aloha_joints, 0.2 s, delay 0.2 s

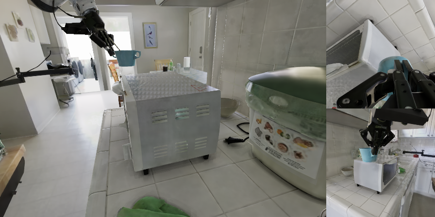R joints 14 10 29 -109 -38 112 107, 524 308 286, 32 -37 -87, 75 67 0, 9. Camera 385 -458 309, 41 83 -37, 89 -46 -4
[0.248, 0.183, 0.500, -1.895, -0.666, 1.963, 1.867, 0.10]

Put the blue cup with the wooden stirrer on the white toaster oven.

[0.152, -0.012, 0.433, -2.110, -0.611, 2.106, 1.727, 0.00]
